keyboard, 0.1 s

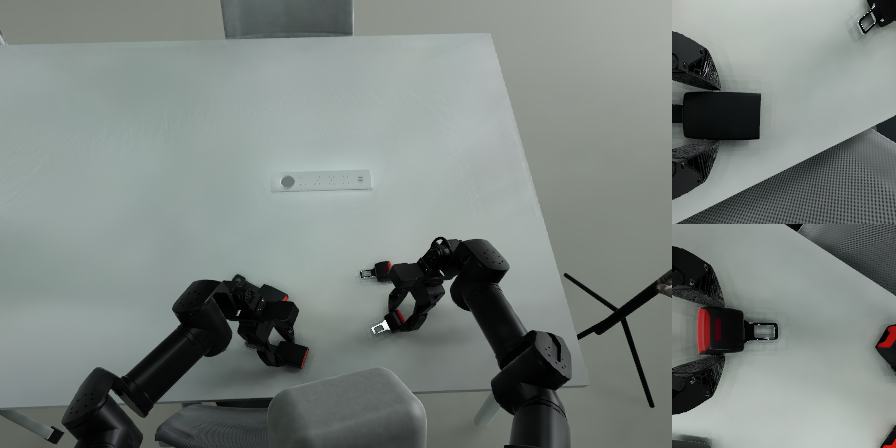R 155 1253 443, -39 88 -28, -42 11 90, 50. L -116 1255 361, 42 88 -24, -32 -11 -94, 49. Camera 1271, 0 87 50, 100 0 0

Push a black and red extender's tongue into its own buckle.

R> a5 r2 s5 e1 x41 L> s1 x43
